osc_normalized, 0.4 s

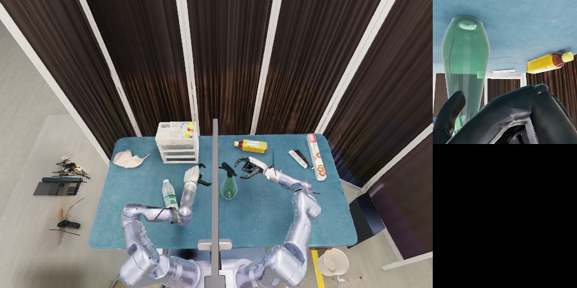R 462 -102 232, -40 90 16, 92 40 0, 55, tips -22 86 126, -35 131 143, -30 78 86, -50 76 81, -58 75 62. L 475 61 152, 32 -80 -51, 93 35 2, 91, tips 14 71 136, 21 148 143, 26 79 86, 39 79 72, 57 73 66. Camera -123 -21 1310, 57 3 -82, 3 -100 -1

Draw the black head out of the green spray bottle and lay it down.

[-0.003, 0.015, 0.019, 0.025, 0.021, 0.015, -0.05, 0.000, 0.000, 0.000, 0.000, 0.000, 0.000, 0.000, 0.000, 0.000, 0.000, 0.000, 0.000, 0.000, 0.000, 0.000, 0.013, -0.022, -0.005, -0.035, 0.023, 0.014, -0.82, 0.000, 0.000, 0.000, 0.000, 0.000, 0.000, 0.000, 0.000, 0.000, 0.000, 0.000, 0.000, 0.000, 0.000, 0.000]
